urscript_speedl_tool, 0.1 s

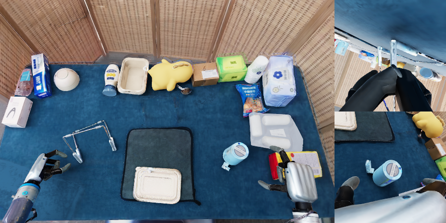R 334 669 83, -51 71 49, 28 -40 87, 105, tips 3 65 142, 0 159 143, -20 74 102, -28 69 77, -43 71 65. L -385 799 118, 79 43 45, -60 34 72, 39, tips 3 91 123, 19 128 142, 28 80 100, 37 74 77, 49 74 66. Camera 864, 1 93 38, 100 -1 0

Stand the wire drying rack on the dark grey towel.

speedl(in_tool([0.000, 0.000, 0.000, 0.00, 0.00, 0.00]), a=5) # right
rq_move(2) # right
set_thumb([0.000, 0.000, 0.000]) # right
set_index([0.000, 0.000, 0.000]) # right
set_middle([0.000, 0.000, 0.000]) # right
set_ring([0.000, 0.000, 0.000]) # right
set_little([0.000, 0.000, 0.000]) # right
speedl(in_tool([-0.003, 0.023, 0.071, -0.02, 0.02, 0.01]), a=5) # left
rq_move(160) # left
set_thumb([0.000, 0.000, 0.000]) # left
set_index([0.000, 0.000, 0.000]) # left
set_middle([0.000, 0.000, 0.000]) # left
set_ring([0.000, 0.000, 0.000]) # left
set_little([0.000, 0.000, 0.000]) # left
